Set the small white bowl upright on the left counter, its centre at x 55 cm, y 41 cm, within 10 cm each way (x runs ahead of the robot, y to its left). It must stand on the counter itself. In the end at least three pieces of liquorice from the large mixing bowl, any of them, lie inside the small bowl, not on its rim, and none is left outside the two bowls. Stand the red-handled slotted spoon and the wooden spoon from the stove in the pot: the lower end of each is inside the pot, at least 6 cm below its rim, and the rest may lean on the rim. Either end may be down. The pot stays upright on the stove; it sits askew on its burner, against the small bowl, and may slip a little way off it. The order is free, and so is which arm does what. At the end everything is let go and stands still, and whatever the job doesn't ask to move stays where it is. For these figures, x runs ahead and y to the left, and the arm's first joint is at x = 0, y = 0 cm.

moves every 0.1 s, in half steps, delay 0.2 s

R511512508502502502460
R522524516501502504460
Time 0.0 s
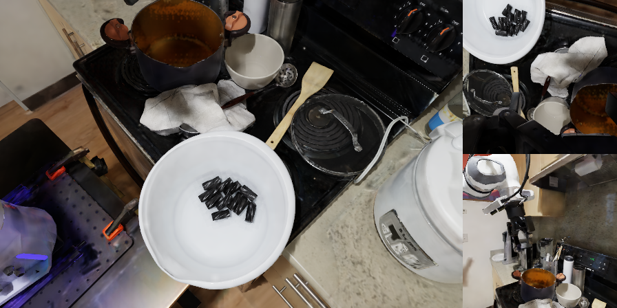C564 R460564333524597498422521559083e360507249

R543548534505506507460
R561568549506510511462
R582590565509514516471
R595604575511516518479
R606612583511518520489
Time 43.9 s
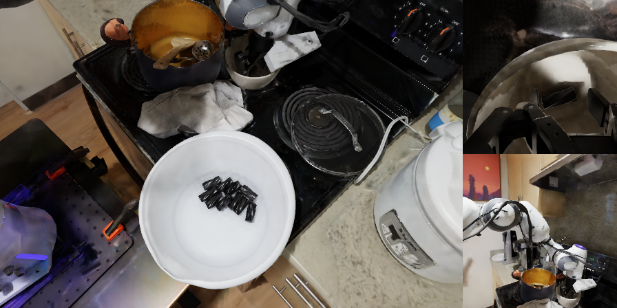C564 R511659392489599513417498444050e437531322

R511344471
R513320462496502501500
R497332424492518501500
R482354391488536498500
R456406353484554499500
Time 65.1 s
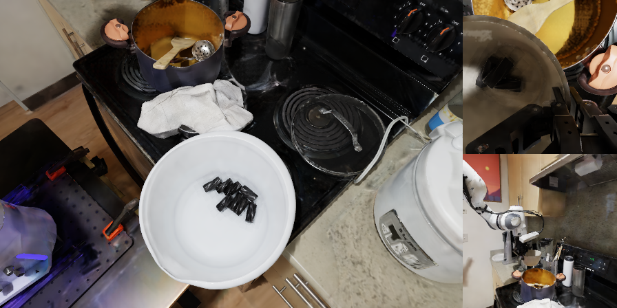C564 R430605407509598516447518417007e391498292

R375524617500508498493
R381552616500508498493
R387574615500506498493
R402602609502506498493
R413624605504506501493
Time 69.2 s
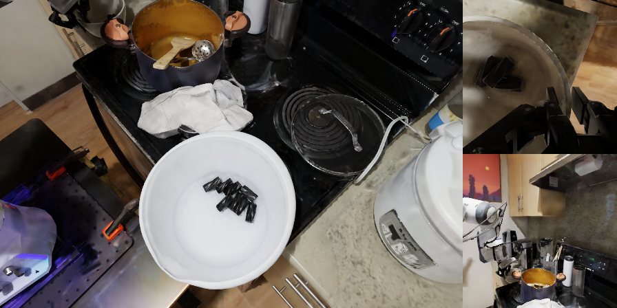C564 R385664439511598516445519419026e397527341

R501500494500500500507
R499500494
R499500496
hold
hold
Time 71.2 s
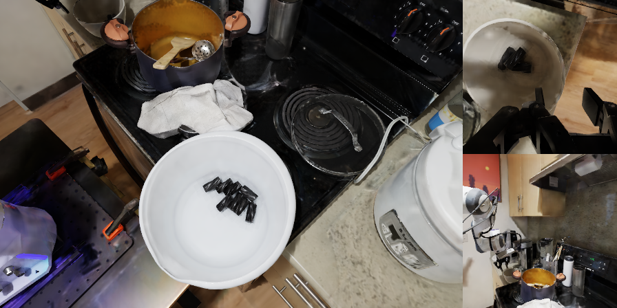C564 R384640437512598519444522420042e395515328

R496468473493496503500
R494488479491496503500
R492500485491496505500
R492502488491496505500
R493502491493496505500
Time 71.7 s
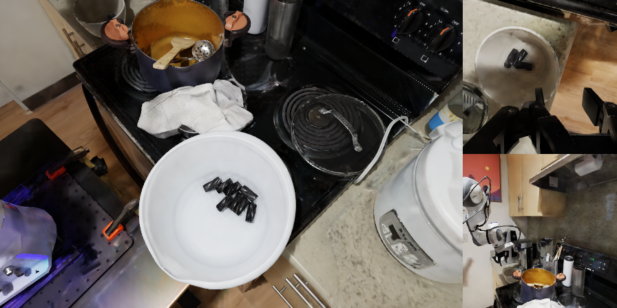C564 R384632434513597519444523420042e394510321

R493500493493496505500
R493500495495496503500
R496500497
R498498502
hold
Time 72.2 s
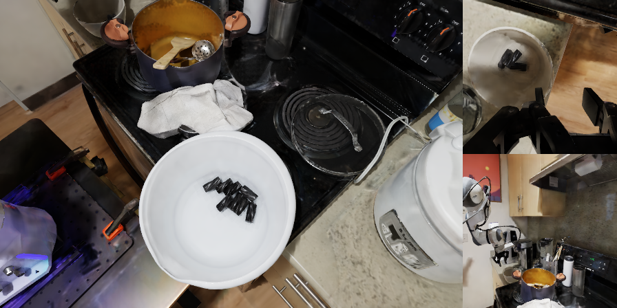C564 R383632433511598516445520419042e395510321

R499498504
R499498504
hold
hold
hold
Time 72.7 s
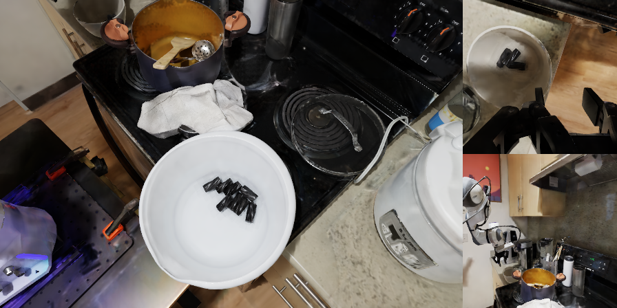C564 R383632433511598516445519419042e395509321

hold
hold
hold
hold
hold
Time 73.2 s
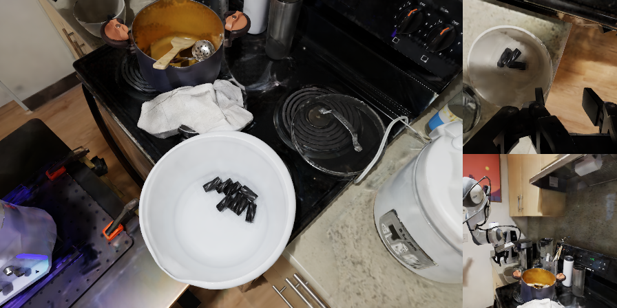C564 R383632433511598516445519419042e395509321

hold
hold
hold
hold
hold
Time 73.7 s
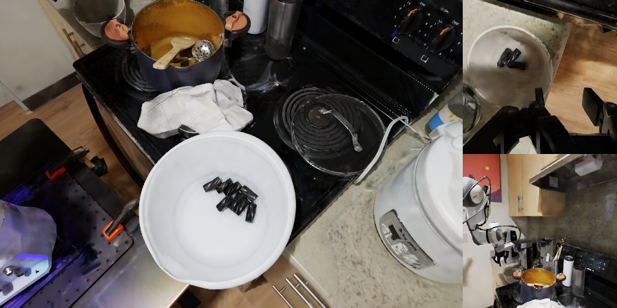C564 R383632433511598516445519419042e395509321

done
